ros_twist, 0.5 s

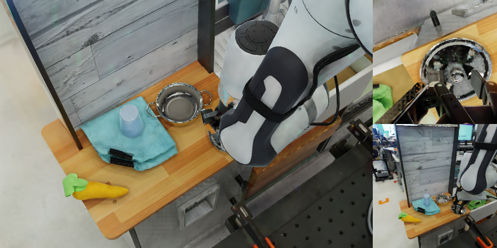R 529 18 17, 7 0 -100, 35 94 2, 36. Camera 196 341 928, 38 -24 -89, -54 -84 0

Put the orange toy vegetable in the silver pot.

twist: {linear: {x: 0.001, y: 0.006, z: 0.070}, angular: {x: 0.00, y: 0.00, z: 0.01}}
gripper: {position: 0.057}
